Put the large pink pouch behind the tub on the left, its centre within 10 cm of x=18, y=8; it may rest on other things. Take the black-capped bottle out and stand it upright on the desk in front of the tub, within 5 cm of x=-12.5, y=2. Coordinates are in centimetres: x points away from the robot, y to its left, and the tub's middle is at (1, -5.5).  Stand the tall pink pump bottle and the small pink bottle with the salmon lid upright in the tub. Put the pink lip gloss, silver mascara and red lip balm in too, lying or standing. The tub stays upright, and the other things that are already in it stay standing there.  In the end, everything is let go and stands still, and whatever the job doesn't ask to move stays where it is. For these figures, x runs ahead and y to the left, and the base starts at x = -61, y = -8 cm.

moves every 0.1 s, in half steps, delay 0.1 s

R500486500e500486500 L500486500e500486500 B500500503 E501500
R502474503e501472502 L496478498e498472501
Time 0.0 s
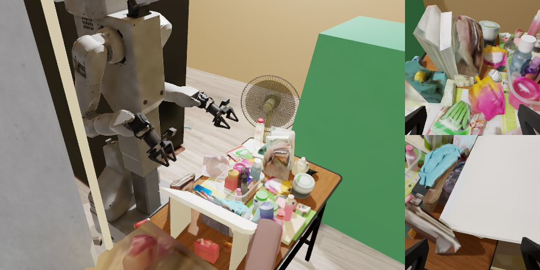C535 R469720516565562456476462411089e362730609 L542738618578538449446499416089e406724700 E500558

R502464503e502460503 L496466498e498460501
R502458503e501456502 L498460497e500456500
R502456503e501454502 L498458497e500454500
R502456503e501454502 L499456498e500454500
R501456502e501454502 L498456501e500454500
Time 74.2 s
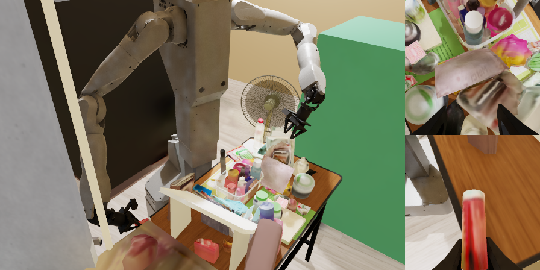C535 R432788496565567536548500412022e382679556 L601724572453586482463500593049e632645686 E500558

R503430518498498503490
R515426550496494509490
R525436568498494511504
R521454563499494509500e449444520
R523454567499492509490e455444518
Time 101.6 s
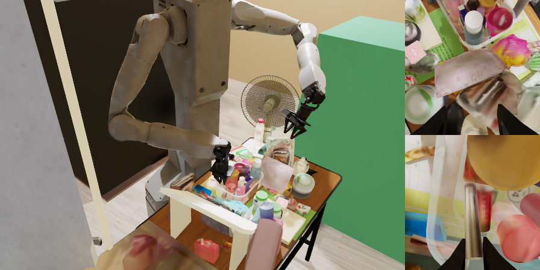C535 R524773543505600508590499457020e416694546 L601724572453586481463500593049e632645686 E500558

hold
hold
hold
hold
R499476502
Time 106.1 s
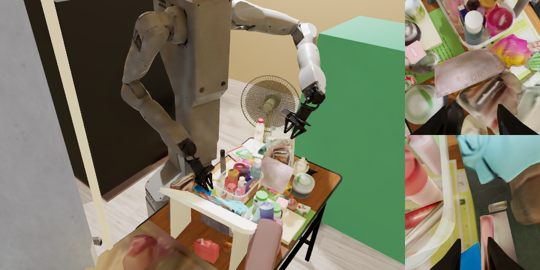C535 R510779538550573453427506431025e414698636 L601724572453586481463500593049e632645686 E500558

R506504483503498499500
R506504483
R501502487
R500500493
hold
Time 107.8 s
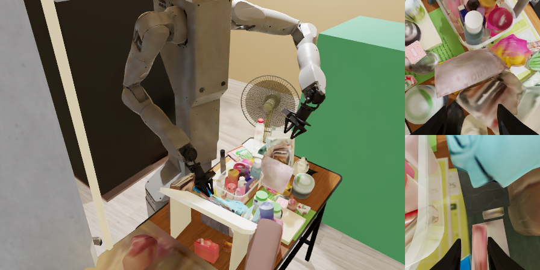C535 R511784533550574455428506430025e416701631 L601724572453586481463500593049e632645686 E500558

R504512493
R505506496
R506506494
R506508494
R506510494
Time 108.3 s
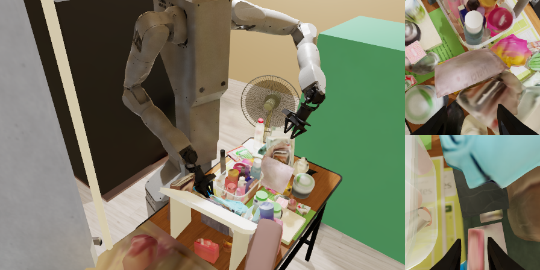C535 R511787532549574455428505430025e417702630 L601724572453586481463500593049e632645686 E500558

R508506495
R506502499497498501484
R504498500497498501484
R503496502500500500492
R502496501500500500494
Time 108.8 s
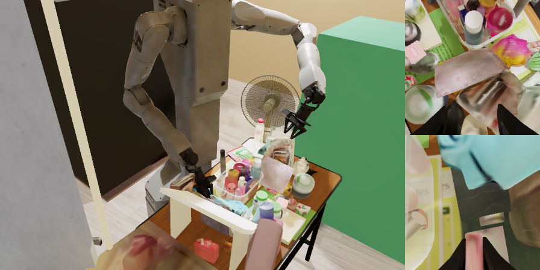C535 R512788531550574455429505430016e418702629 L601724572453586481463500593049e632645686 E500558

R502496501500500500494
R502498501500500500494
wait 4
R496478507498502503490
R492458512497504505490
R484444540492492502490
R477446569488480500490
R466450593485472497490
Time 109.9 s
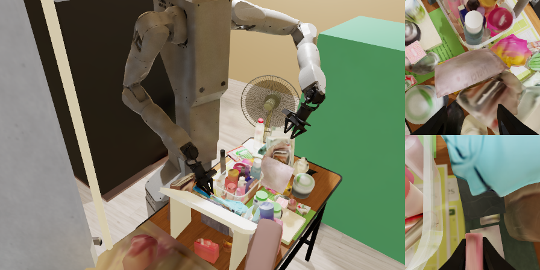C535 R512780535550572452431500428016e414699632 L601724572453586481463500593049e632645686 E500558

R454452594481468497490
R472458573484466502490
R492466549491464506490e433468475
R505472518497466512490
R508474498500468519490
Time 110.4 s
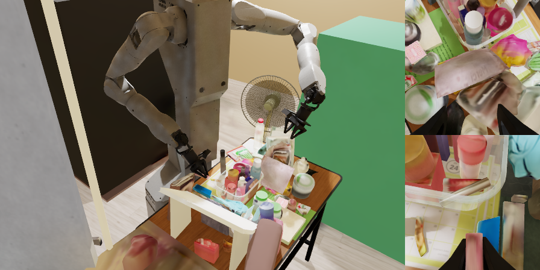C535 R506771553561569462454491411016e393689632 L601724572453586481463500593049e632645686 E500558

R516480498503466521490
R515480491501464520490
R516480486500466519490
R516482482500466519490
R521482482501466520490
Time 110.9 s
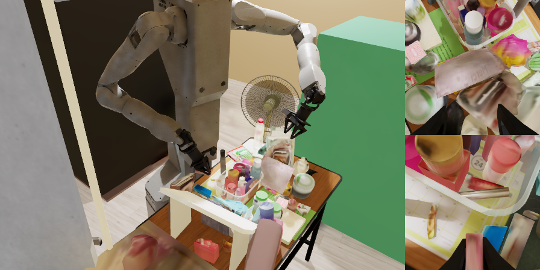C535 R510768555557581482484490402016e388691613 L601724572453586481463500593049e632645686 E500558

R523482479500466522490
R525478473499466521490
R526478474500466519490
R523482475501464520490
R522482474500464522490
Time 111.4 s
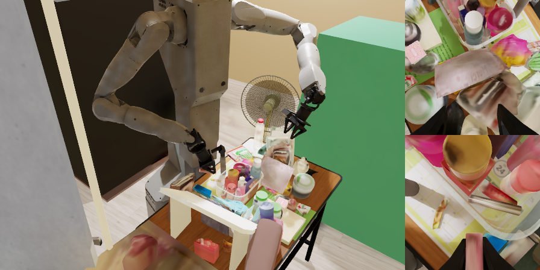C535 R515765555545589501515494401016e390694588 L601724572453586481463500593049e632645686 E500558

R522484474501460524490e547506390
R522486474500458526490e556504391
R525484473500460526490e563502391
R525482476503458525490e569498390
R532478473494456525490e572496396
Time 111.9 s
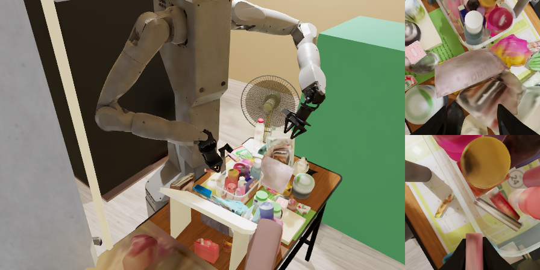C535 R519763555528595514542501409016e399696567 L601724572453586481463500593049e632645686 E500558

R539476466483456522490e577496402
R544474469476454518490e577496414
R542476472475454517490e575494425
R538482477476456515490e570496440
R535486482477460514490e561498454
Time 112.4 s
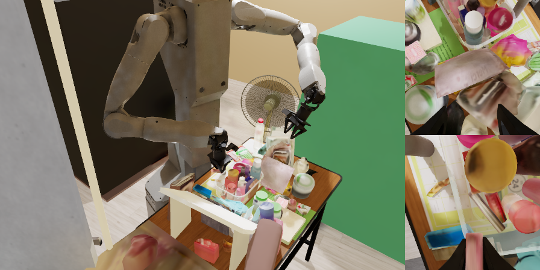C535 R523761551508599508569501427016e411695551 L601724572453586481463500593049e632645686 E500558

R526498486487478506490
R515506491496494500490
R504514498
R497518501
R501516503502498501490e504514527
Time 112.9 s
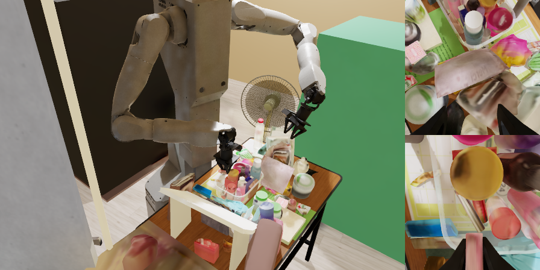C535 R528761548503600501578498437016e419696547 L601724572453586481463500593049e632645686 E500558

R501516506e504514531
R501512510
R499506516
R498500506
hold
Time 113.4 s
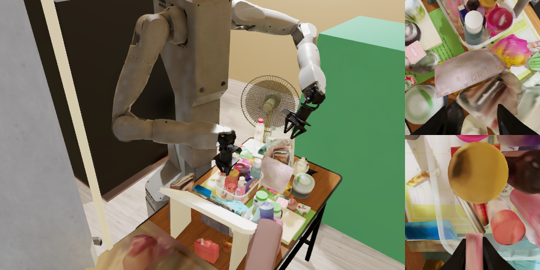C535 R528764548503600501578498438016e419698550 L601724572453586481463500593049e632645686 E500558

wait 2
R500506504
R500512504
R500514504
R501514506
R503514507e504510527
R501510506e503512528
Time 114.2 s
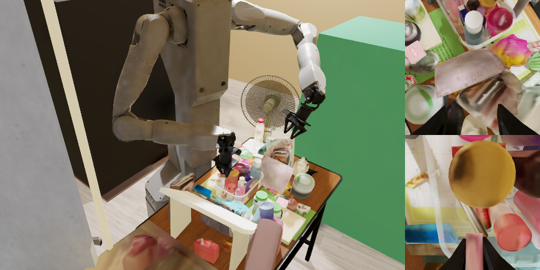C535 R528767548502600501579499438016e419698552 L601724572453586481463500593049e632645686 E500558

R501512510
R499514509
R500514500
R500514500
R502514501
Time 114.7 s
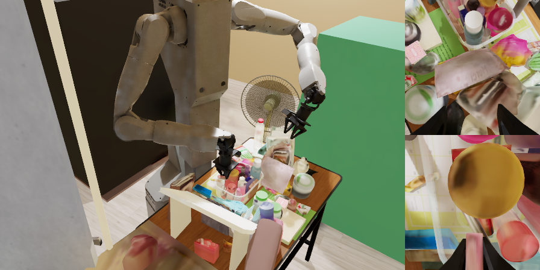C535 R528770549502600501578499438016e419700556 L601724572453586481463500593049e632645686 E500558

R501514503e504508524
R501508503e504508524
R501510506
R501514506
R500514500
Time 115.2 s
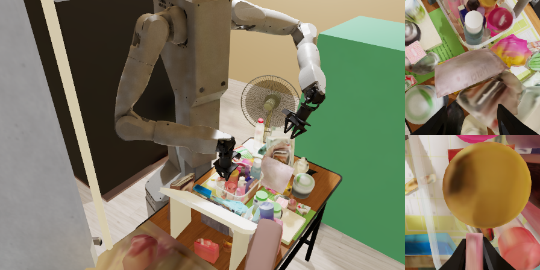C535 R528773549503600501578499438016e420702559 L601724572453586481463500593049e632645686 E500558

R499514502
R501512503
R501514503
R502514501e507506519
R501510503e505506518
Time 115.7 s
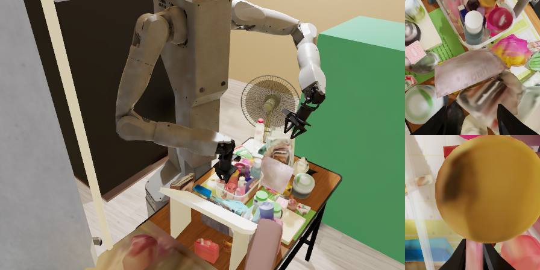C535 R528777549502600501579499438016e421702560 L601724572453586481463500593049e632645686 E500558

R501510506
R501512506
R502510501
R501504503
hold
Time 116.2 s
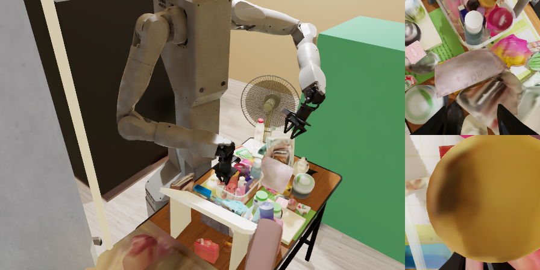C535 R528780549502600501578499438016e421703563 L601724572453586481463500593049e632645686 E500558

hold
hold
R502498501499500502514
R502498501500500500508
R503498499498500499505
hold
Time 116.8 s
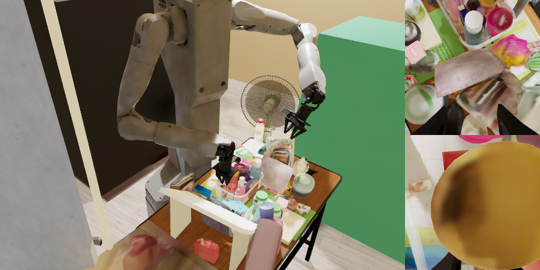C535 R528780550502600501579499438023e421703563 L601724572453586481463500593049e632645686 E500558

hold
R499496497
hold
R498478499
R500456500
R503434499
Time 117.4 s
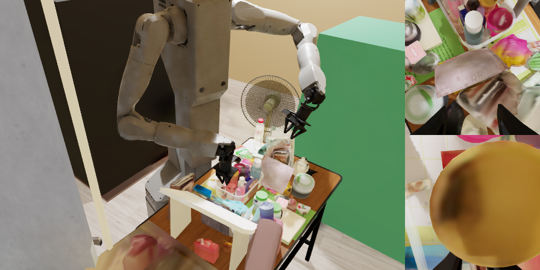C535 R528778550502600501578499438022e421703562 L601724572453586481463500593049e632645686 E500558

R500424496
R500420488
R499420487
R495418478503502495500
R492414469508504491500
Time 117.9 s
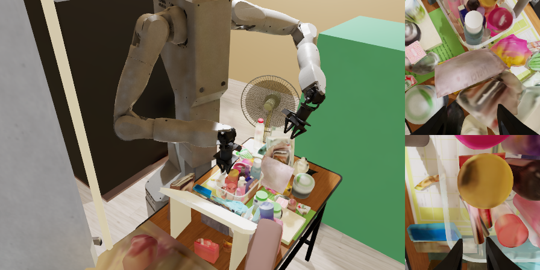C535 R528761551503600502578499438022e418700557 L601724572453586481463500593049e632645686 E500558

R479410451515506488500
R472408444518506488500
R466408438517508485500
R465414447519506486500
R471436464515504491500e458460466
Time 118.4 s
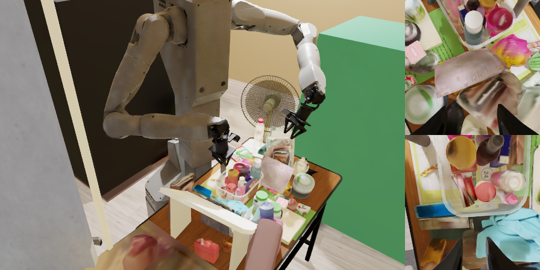C535 R524737536516598515574499432022e410694550 L601724572453586481463500593049e632645686 E500558

R479452474512504493500e467462462
R486474484
R495486485
hold
R502498504
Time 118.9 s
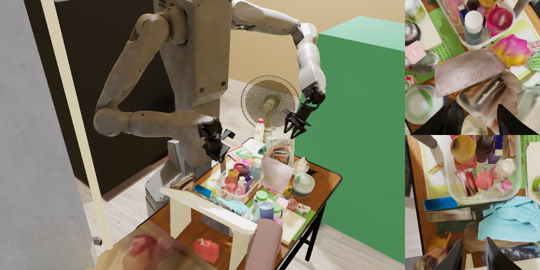C535 R519730531519596522572501431022e404689545 L601724572453586481463500593049e632645686 E500558

R501496503
hold
hold
hold
hold
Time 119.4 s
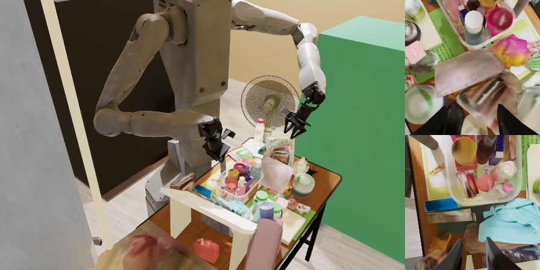C535 R519730532519596522572501431022e404689545 L601724572453586481463500593049e632645686 E500558

hold
hold
hold
hold
hold
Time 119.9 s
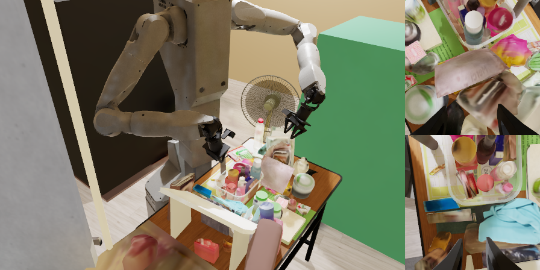C535 R519730532519596522572501431022e404689545 L601724572453586481463500593049e632645686 E500558

hold
hold
hold
hold
hold
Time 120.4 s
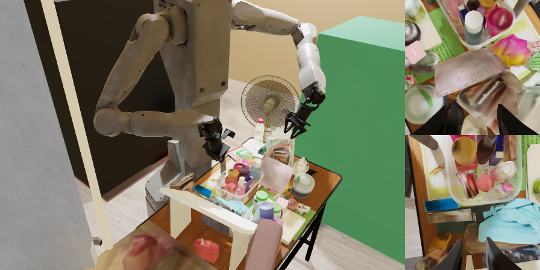C535 R519730532519596522572501431022e404689545 L601724572453586481463500593049e632645686 E500558

done
